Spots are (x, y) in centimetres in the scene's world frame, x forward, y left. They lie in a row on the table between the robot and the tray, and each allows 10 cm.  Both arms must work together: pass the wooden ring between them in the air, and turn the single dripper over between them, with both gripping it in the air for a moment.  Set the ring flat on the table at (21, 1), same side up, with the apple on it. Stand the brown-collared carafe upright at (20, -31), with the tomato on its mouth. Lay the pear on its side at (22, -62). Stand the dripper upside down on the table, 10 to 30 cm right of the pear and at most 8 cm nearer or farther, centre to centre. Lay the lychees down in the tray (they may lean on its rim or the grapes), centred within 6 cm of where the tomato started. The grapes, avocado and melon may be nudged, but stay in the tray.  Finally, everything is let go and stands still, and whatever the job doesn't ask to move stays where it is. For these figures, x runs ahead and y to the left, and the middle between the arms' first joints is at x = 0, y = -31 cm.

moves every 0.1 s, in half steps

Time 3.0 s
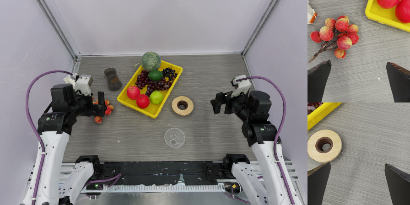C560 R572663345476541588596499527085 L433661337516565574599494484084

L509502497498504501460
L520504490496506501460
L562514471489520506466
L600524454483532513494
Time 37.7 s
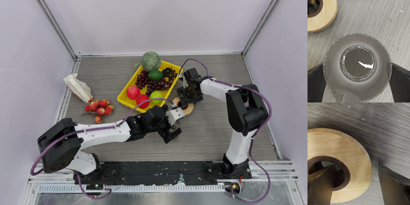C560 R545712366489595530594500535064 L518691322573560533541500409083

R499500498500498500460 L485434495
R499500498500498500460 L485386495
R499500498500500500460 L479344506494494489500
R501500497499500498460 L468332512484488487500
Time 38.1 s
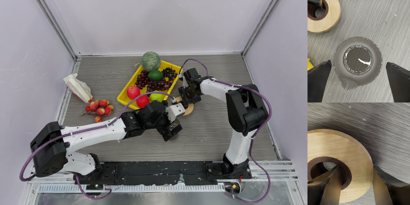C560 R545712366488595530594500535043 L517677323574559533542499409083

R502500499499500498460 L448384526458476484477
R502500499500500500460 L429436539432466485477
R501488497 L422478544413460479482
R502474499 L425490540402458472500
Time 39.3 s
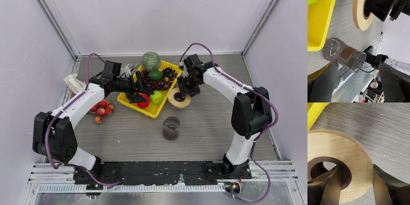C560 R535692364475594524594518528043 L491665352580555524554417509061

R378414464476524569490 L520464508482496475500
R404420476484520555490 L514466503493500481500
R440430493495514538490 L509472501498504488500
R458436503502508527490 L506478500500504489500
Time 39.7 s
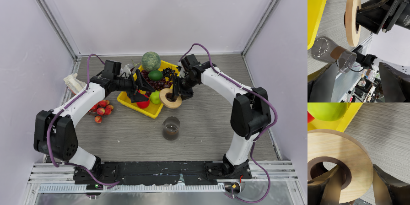C560 R524689359459590516591539515043 L492664353583551523549414516061

R471440509508504521490 L506480500501506491500
R476442509509502518490 L506480500504506492500
R478442510510500515490 L504482500504504494500
R479444512512500515490 L503486501504504494500
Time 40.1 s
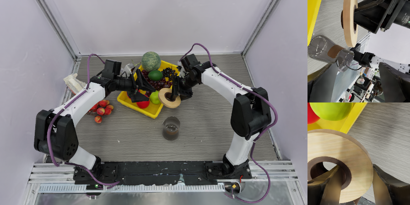C560 R523687359456588516590542513043 L493662352584549522547413515061

R481448511511500513490 L503488501
R486462507510500509490 L500492500
R491482503504500505490 L499496503
R496502501
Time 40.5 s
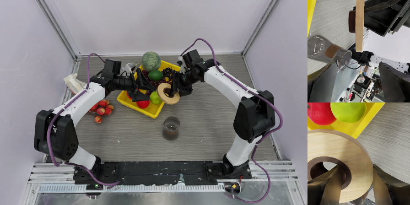C560 R521680361451585521587546515043 L494661352586547521545412514061

R500510500
R501510502
R501510502
R501510502
R501510502
R501510502
R501510502
R501508502
R501506502
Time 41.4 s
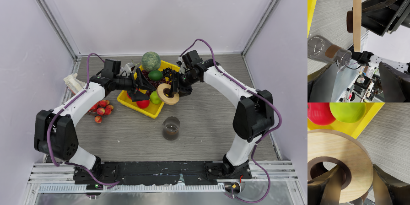C560 R521681361452585520587546515042 L493661353586547521545412514061

hold
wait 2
L511508500
L522516502
L539526507
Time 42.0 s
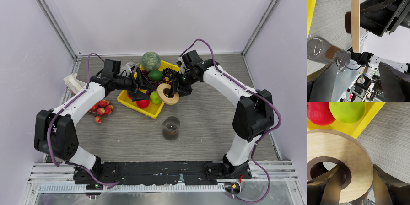C560 R521681361452585520587546515042 L494661353586547522545412513061

L551536511
L559542510
L558542513
L543532512
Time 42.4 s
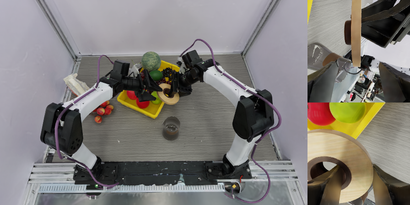C560 R521681361452585520587546515042 L502666355586547520545412513061

L531522510
L517512506
L512508504
L509508501
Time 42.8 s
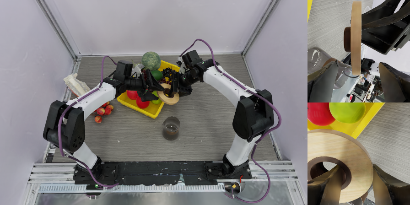C560 R521681361452585520588546515042 L504667356586547522545412513061

L508510499
L508510497499498503460
L508510497499498503460
L507510495499498503460
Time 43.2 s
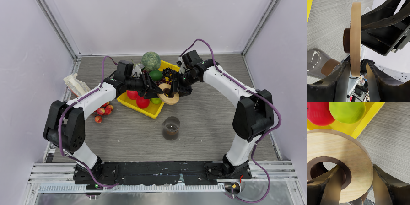C560 R521681361452585520588546515042 L505667356585547522545412513021

L505508496499500503477
L502506495499500503481
R499502496 L504500494498502501489
R499502496 L504502494498502501489
R499502496 L504502494498502501489
R499502496 L504500494
R499502496 L502500495
R499502496 L502500495
R499502496 L502500495
R499502496 L502500495
R499502496 L502500495
R499502496 L502500495
R499500496 L502500495
R499500496498498501514 L502500495
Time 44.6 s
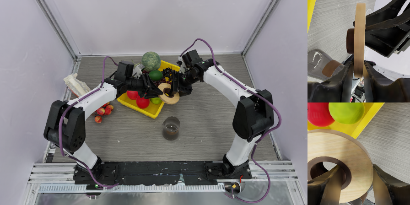C560 R521681361452585521588546515042 L504668357585548523546412514012

R499502496498498501515 L502500495
R499502496498498501514 L502500495
hold
L489498506
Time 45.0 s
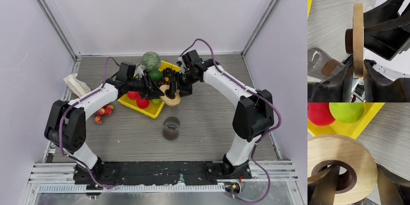C560 R521681361452585520588546515056 L506668355585549521547413514012

L491498505
L491498505
L492498503
L494498502
R509486501 L497496503
R517472505 L499494503
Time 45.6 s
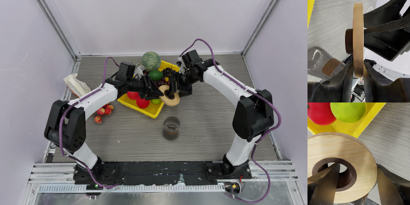C560 R520681361451585519587547515056 L505669355584549521547413515012

R531448508 L501494502
R538428509 L501494502
R525440510506490500528 L490496497
R506466504509478501528 L478494493503498501490
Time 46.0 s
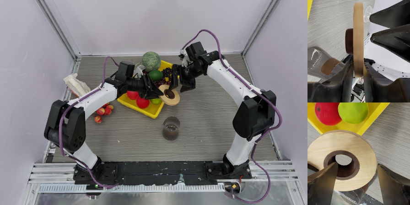C560 R522671364450584522586547519073 L505668355585548521546413515012

R472508493515450499520 L447492477503494501490
R450534491522426496500 L415486461504492499490
R427540497533406498500 L404490444504490499490
R413538500544394503500 L411494437505492496490
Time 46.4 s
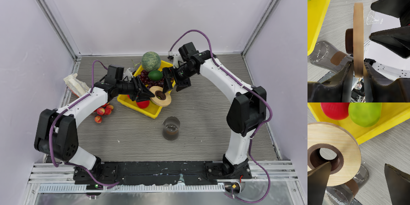C560 R517675364445583514578544544083 L495668353583550526546413519012

R411530507553392510500 L427506435505494496490
R411526514557390515500 L433520435503496497490
R410526516561392520500 L435522439503494497490
R406528518562392524500 L435518441503494497490
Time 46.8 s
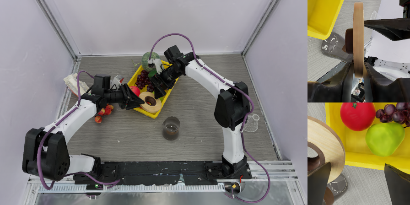C560 R501682365436577500536530588083 L481670345580549534544413521012

R411526514561398526500 L435518439503494497490
R415524512559404527500 L437518438502496495490
R440518510546426521500 L440516437504496494490
R460510506534446517500 L442518436504496494490
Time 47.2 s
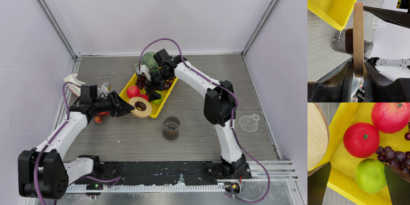C560 R489686368431571489496510599083 L471672339578548540542412523012

R480500503521468511500 L441524432500496496490
R492492501512482508500 L441528432498498494490
R497492499506492504500 L442532430496498495490
R499494498 L445534427496500495490
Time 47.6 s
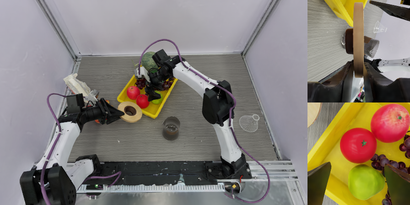C560 R487687368429569487483501599083 L458675332573547549540412525012

R499496498 L448534423497500492490
R500496496 L451530420497502492490
R500496496 L455530419498502490490
R500496496 L459528417498504488490
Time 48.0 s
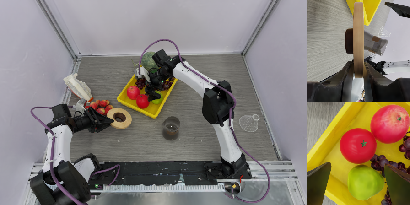C560 R486687368429569487482500598083 L447679326569549554540413528012

R501498497 L462532420499504485490
L465530423501504487490
L471540432507504489490
L475552439510504492490
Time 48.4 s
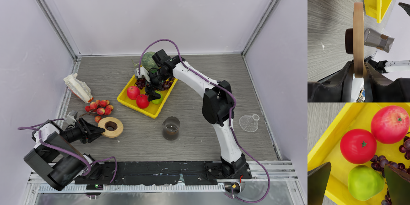C560 R486687368429569486482501598083 L434688317566547558534412533012

L490546450511506494490
L507540455504510494490
L522516466502512495490
L527502475500510494490
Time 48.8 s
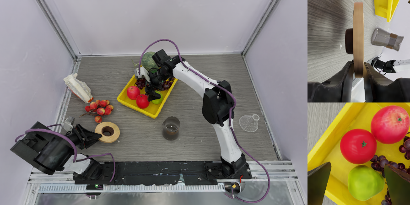C560 R486687368429569486482501598083 L431694314566546559537411528012

L528494479498506490490
L529492481495504487490
L530492483493502486490
L530490483492502484490
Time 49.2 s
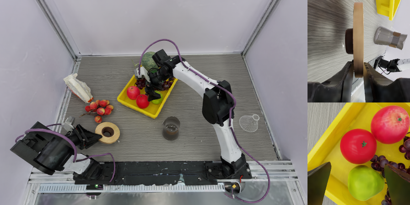C560 R486687368429569486482501598083 L431695313567546559539412526012

L528490483492500484490
L521490488493500486490
L514492493494500489490
L507494495497500492490
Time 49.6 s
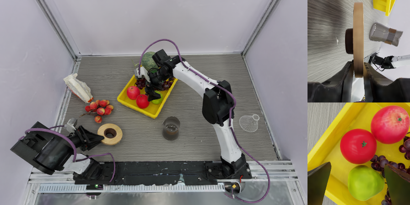C560 R486687368429569486482501598083 L434694311569544557534410528012

L502496499
hold
hold
hold
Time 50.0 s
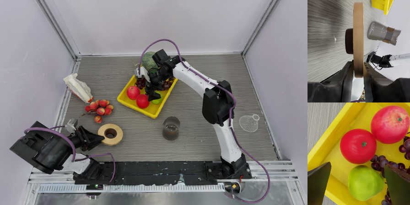C560 R486687368429569486482501598083 L434693311570543556532410529012

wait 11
R494508500 L497510503
R485520499 L497520503
R477538500 L497532503
R467552502 L498538501
R458570503 L502542499
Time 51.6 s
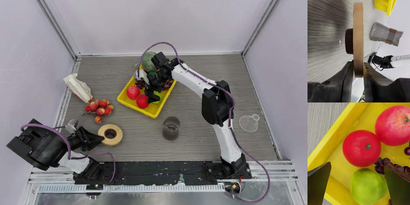C560 R485690366429569485481502598083 L434697311571543556532410529012

R455586506 L504544499
R457592510 L504536499
R460596513 L504526499
R470584516 L504516499
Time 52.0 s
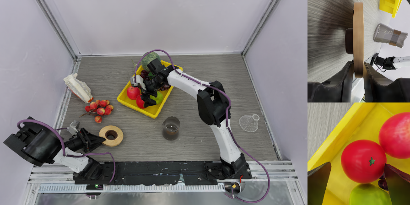C560 R480698365428568484480501598083 L433701311570543557532410529012

R478566517 L506510498
R487552516 L506508498
R490544514 L506508498
R493544511 L506508498501500502540
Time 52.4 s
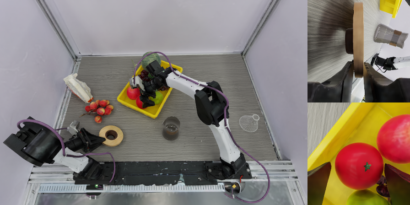C560 R478700366427567485480500598083 L433701312570543557532410529012

R495544510500504494500 L506508498501500502540
R496540508498502494500 L503506497499500503540
R498528505 L502502499499500503509
R498506505 L500500500498500501505
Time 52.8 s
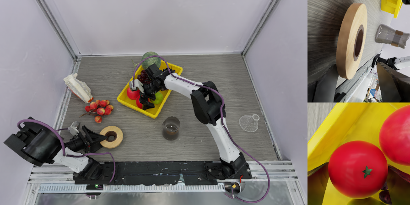C560 R478707366430569485481503598083 L434702311570543557533410528055

R496488506
R494482507
R494482507
R495482504
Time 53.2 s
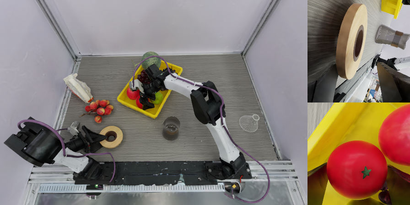C560 R478707366430569485482502598083 L434702311569543558533410529056

R497484503
R498490501
R500490500501500502460
R500490500501500502460
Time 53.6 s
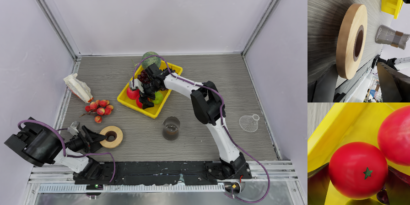C560 R478706367429569486482502598077 L434702311569544558533410529056

R500490500501500502460
R500492500501500502460
R500492500501500502460
R500492500501500502460
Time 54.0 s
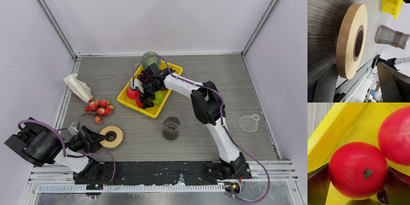C560 R478706367429569486482502598076 L434702311569544558533410529056

R499492498 L495500493
R499492498 L489498487
R500480500 L471496474
R500470500 L456494463
R501430497 L460474466
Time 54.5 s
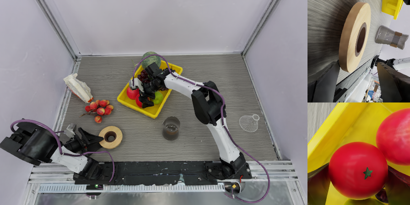C560 R478705367429569486482500598076 L430702309568544559531410531056

R503394497 L476452470503510503500
R517348487499504496490 L505428492501526508500
R531320474498510494490 L521414511501536515500
R569322438494524485490 L536426540499554526528
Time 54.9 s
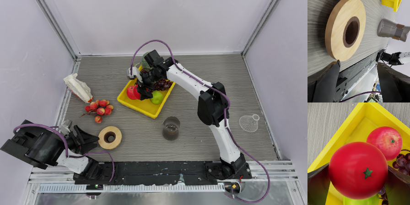C560 R477681368426567491484495599076 L428694309570549552544413523059

R600334412492538477490 L546444560496562529528
R623372390488554474490 L551462575495564532521
R634408384487562475490 L544476584498560535500
R636456390485570478490 L533484594505556543500
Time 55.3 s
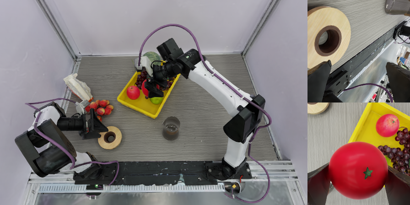C560 R491654354427569504501494600076 L437687316576560524561421504083

R630484403487576483490 L528488598511556547500
R626530413490580489490 L525494602514558550500
R620558421494582496490 L525498602519560551500
R609590436500578504490 L525498602523560551500
